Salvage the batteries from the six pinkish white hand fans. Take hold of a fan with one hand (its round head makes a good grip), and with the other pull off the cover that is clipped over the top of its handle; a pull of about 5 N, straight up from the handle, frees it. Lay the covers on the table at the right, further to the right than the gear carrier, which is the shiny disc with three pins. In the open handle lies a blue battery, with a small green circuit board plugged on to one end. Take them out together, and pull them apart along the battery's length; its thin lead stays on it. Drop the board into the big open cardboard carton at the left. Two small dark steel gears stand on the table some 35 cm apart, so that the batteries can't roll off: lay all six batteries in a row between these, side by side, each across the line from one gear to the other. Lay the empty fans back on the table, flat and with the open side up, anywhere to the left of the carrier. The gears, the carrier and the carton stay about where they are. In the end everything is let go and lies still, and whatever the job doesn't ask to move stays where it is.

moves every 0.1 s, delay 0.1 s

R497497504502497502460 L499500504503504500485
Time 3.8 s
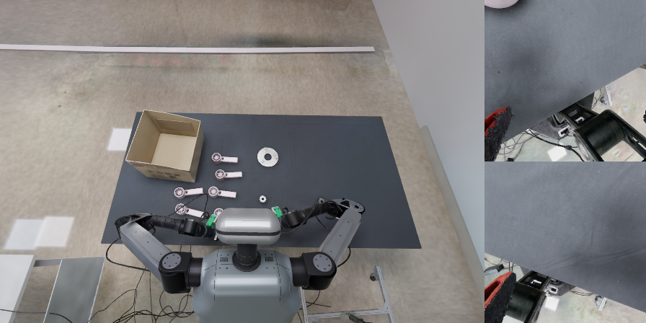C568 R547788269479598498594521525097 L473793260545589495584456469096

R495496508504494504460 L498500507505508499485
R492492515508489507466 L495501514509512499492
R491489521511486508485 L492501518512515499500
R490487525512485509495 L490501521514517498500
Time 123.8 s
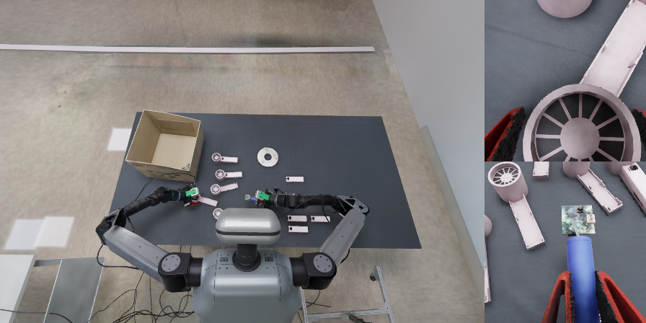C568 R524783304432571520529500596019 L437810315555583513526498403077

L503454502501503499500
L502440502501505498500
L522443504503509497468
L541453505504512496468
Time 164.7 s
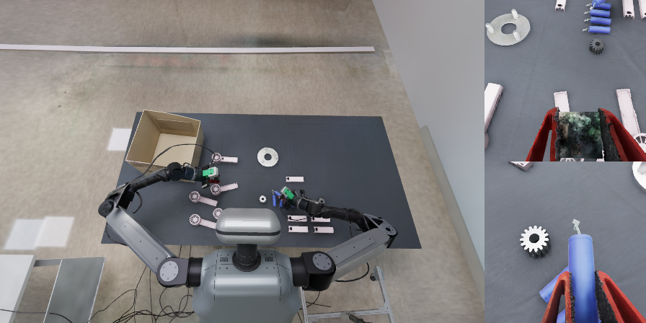C568 R559788312447569548568500574019 L473755328575566506509499400026

R540508492499525499490 L442462535502493499490
R540508492499525500490 L440469536502493499490
R540508492499526500490 L439474536502494498490
R539512492499526499490 L439483535501494498490
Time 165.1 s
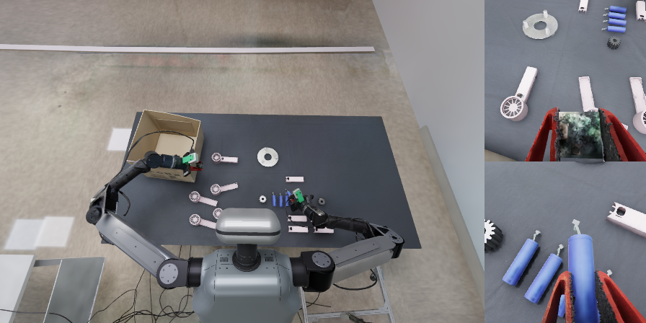C568 R576790311469570565590501543019 L451743340576564512515500401026

R536515492499525500490 L439490534500493498490
R526522493499523500490 L447496530500495498490
R519528494499522500490 L455499527500496499490
R505532495498514501490 L469500521500497499490
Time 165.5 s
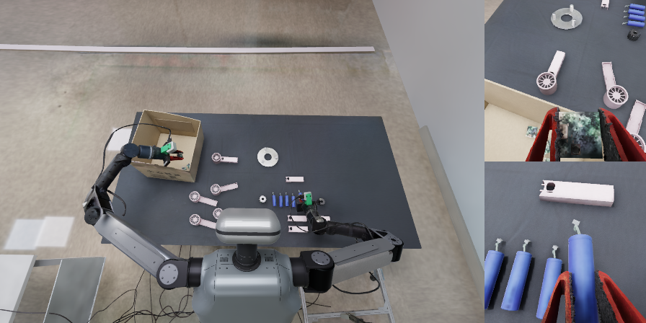C568 R592798309498570572600500502019 L425740354576562519523501403026

R498534496498507501490 L478500517
R498527497499503501490 L490501509499500499522
R497522497 L500501504499500499522
R498514498 L504501501499501500517
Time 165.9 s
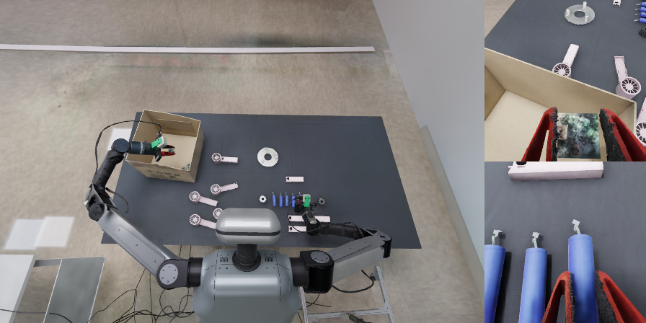C568 R592807309502570571600500496019 L419740358576561521526501403037

R497510498 L503500500
R498505498500500501514 L503500500
R498503498500500501509 L503500500
R498502497499500501506 L502500501
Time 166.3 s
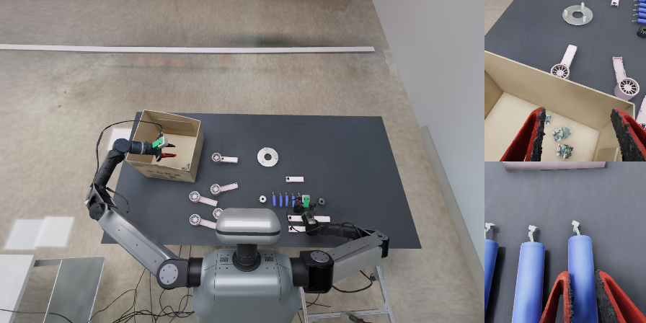C568 R592810309502570571600500496024 L419740358576561520525500403047

R499502497
R499502498
R499502498
R500502498
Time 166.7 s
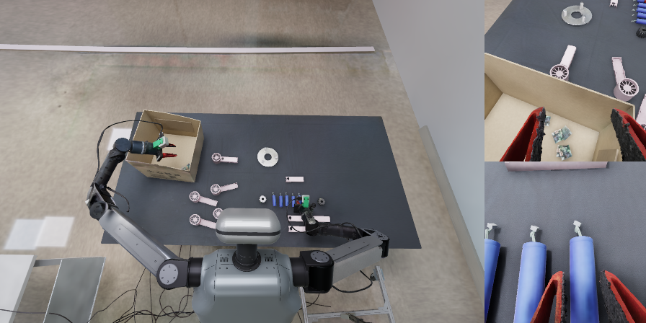C568 R591810309502570571600501497028 L420740358577561519524500403047

R499502498
hold
hold
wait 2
R500489500 L511500499501495500535
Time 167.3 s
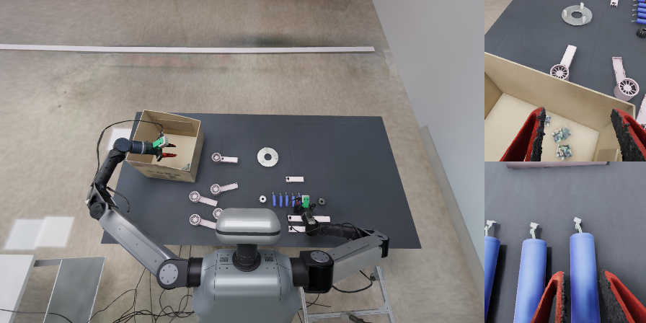C568 R591810308502571571600501496028 L420740358576561519524500403047

R500478500 L522500498501491499535
R498460501502494500500 L539499494501487499520
R497448503504487500500 L545501494501482500500
R482448502505481501521 L556501490503481500500
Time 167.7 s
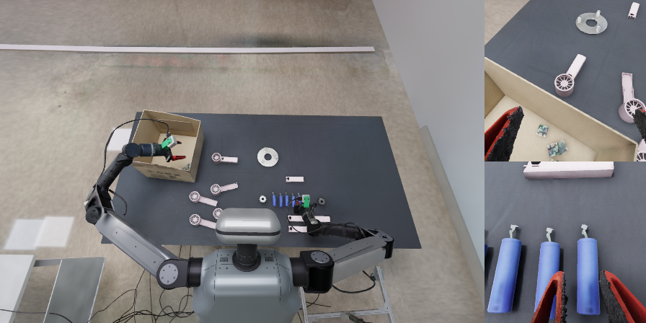C568 R589802307496571570600503503028 L432740359572561532541499409081

R468453501505478501521 L561501490503479499500
R450469499505476503511 L564509491503481499500
R442482499505476503500 L565517495503482500500
R435490497504476503500 L559536500503483500500
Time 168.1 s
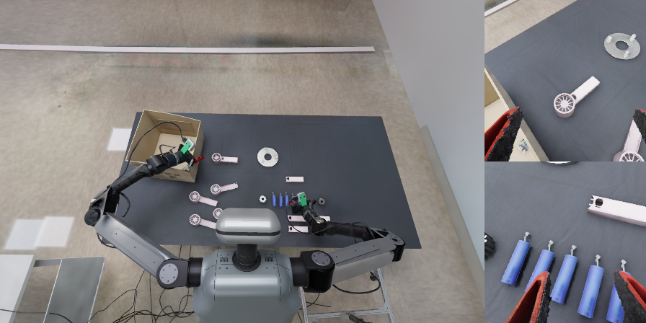C568 R575787307473567569594503534048 L452742359556559558572500431081

R430490497505475504500 L552551503502484500500
R430490496505475504500 L532566506499482500500
R432491496504475504500 L521571507499482499500
R435491498504476504500 L510572508498481499500
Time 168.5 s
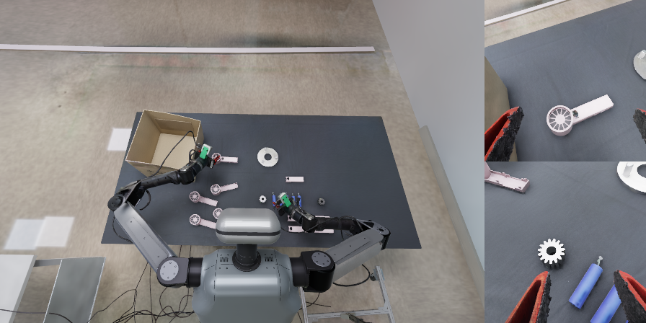C568 R549785305448562558576503565048 L464758364535555575590502456081

R438491499504477504500 L503573508498481499500
R446491499504480503500 L504563506498484499500
R453492499504483503500 L504555504498486499500
R465493500503488502500 L505540504499489499500
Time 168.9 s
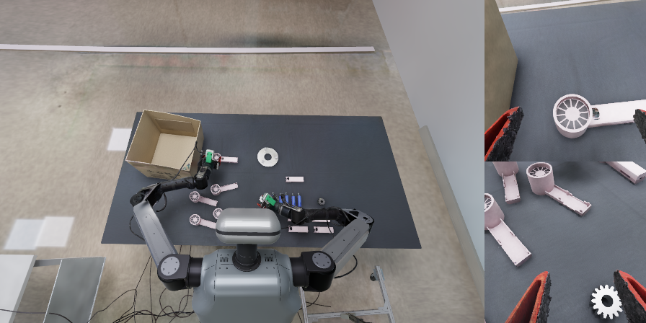C568 R527782304430558542553502585048 L462781370514555583599501483081

R473495500502491501500 L505531502499492499500
R485496501502495501500 L505517500499497499500
R494497501 L505508498
R500498501 L502502499
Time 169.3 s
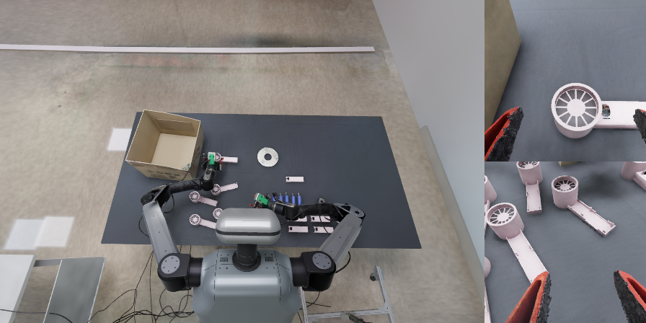C568 R518781303425556536544502590048 L463791371506555583600500493081

R501499502
R501499502
R501499502
R501499502
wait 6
L501509508
L502518516
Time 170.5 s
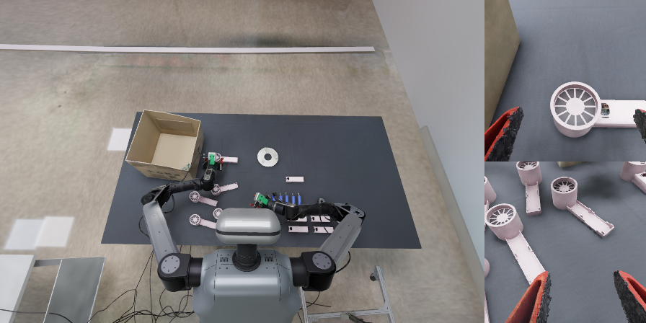C568 R518781303425555536544501590048 L463792372506555583600500493081

L504527520
L507531520
L508527513
L508521507
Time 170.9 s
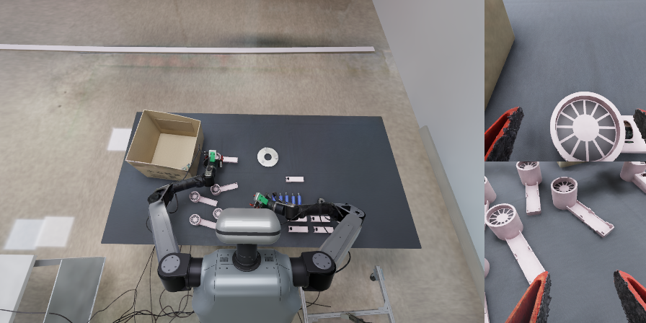C568 R518781303425555536544501590048 L462801380505555583600501493081

L507511503
L504504501
L503500500500500500460
L502500500500500500460
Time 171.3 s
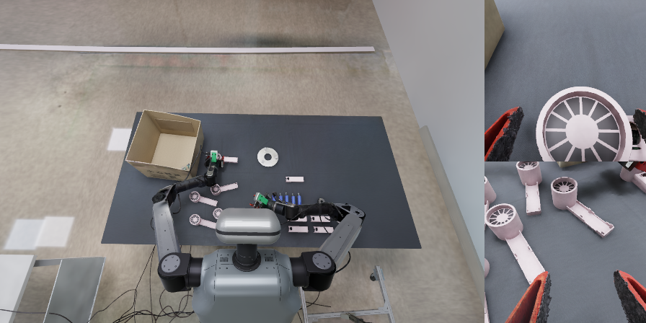C568 R518781303425555536544501590048 L464806381506556583600501493074

L502499500500500499460
L502499500500500500460
L501500500500500500460
L502499500500500500460
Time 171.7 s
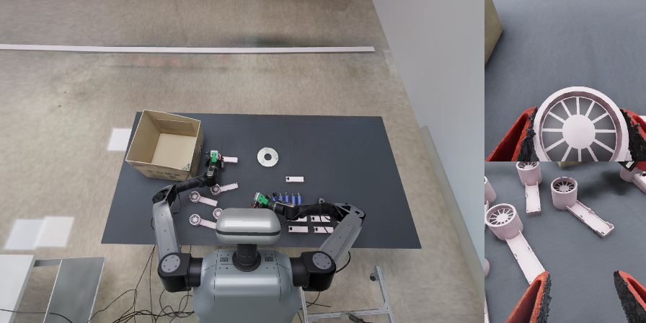C568 R518781303425555536544501590048 L464806381506556583600500493058

hold
hold
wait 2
L502490498
L504481496
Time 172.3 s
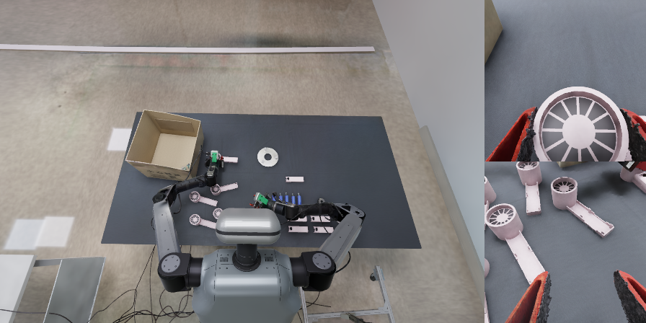C568 R518781303425555536544501590048 L465806381505556583600500493058

L507463491
L508447490
L515450476503503500490
L522459462503505500490
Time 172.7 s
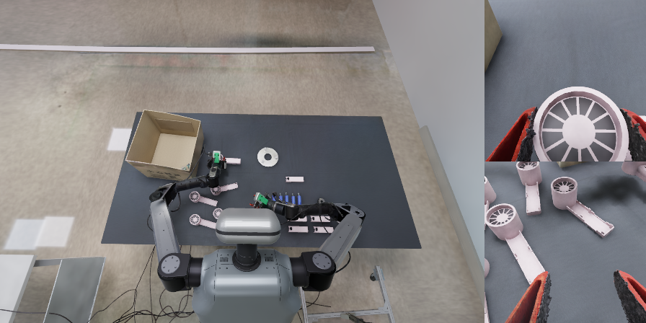C568 R518781303425555536544501590048 L470794374506557582600500493058

L527480448501509500490
L529494444501512500490
L528504440500512500490
L529507438499512499490
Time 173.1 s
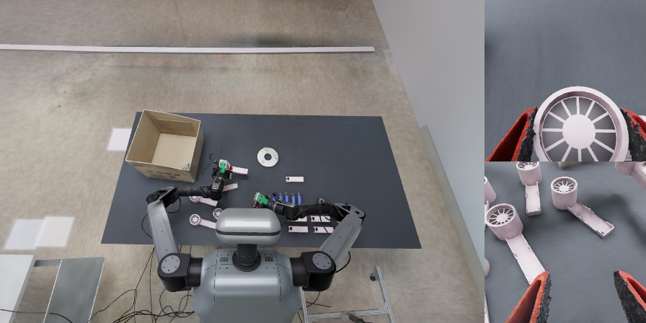C568 R518781303425555536544501590048 L482786354517555582598501479057

L530506439499512499490
L529505441499511499490
L527505447499509499490
L527504453499509499490
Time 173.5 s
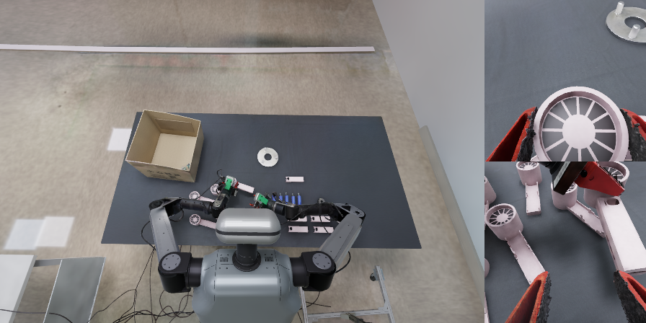C568 R518781303425555536544501590048 L492788332528555578594502465057

L522503464499507499490
L516502472499505498490
L509500485500503499490
L504499493
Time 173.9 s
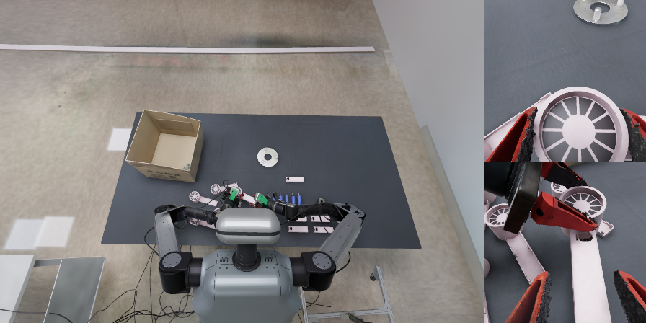C568 R518781303425555536544501590048 L499789319535556575590501457057

L501497499
L501496500
L501497500
L501497500
L500498500
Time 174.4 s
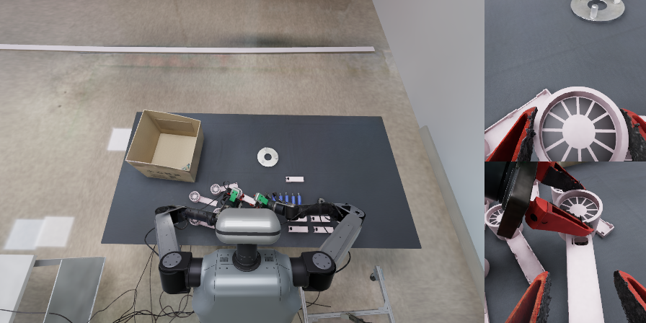C568 R518781303425555536544501590048 L499789318535556575590501457057

hold
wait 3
R499508502500499499500
R498517505
R496523505499499500500
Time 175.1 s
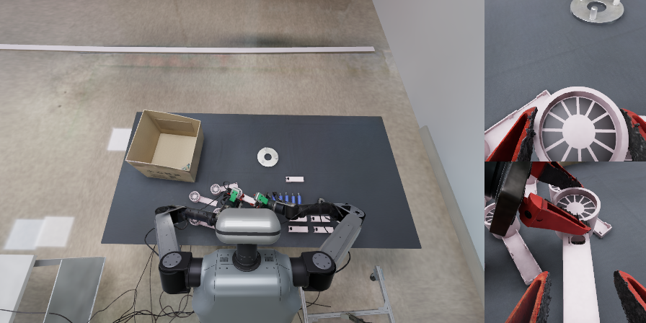C568 R518782305425555537544499590048 L499789318536556575590501457057

R495526501499498500500
R496522499
R497516498
R497510497
